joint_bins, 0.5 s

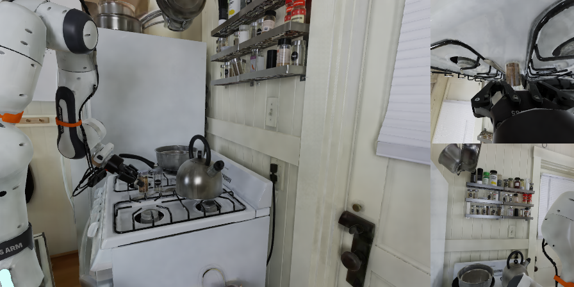R joints 19 19 33 -137 -82 114 149, 434 254 45, 67 -48 -57, 57 82 -1, 43. Camera 67 -654 390, 63 75 -18, 77 -64 2

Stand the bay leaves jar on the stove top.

129 129 128 129 128 126 129 222
